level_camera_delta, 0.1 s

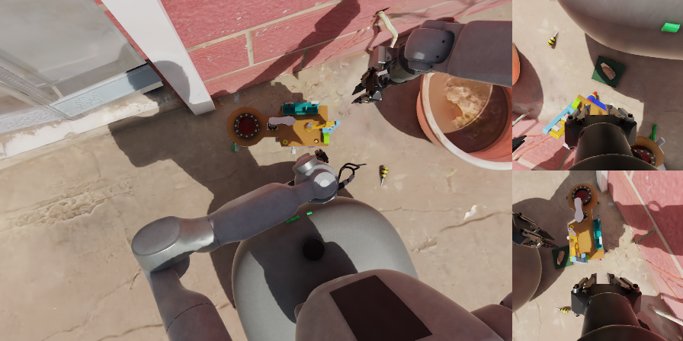R 290 906 266, -23 97 -8, 8 10 99, 25. L 170 972 100, 13 94 31, -84 27 -48, 36. Camera 1142, 0 100 5, 100 0 0

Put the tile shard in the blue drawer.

R500500500500500500501 L500516492488486493505
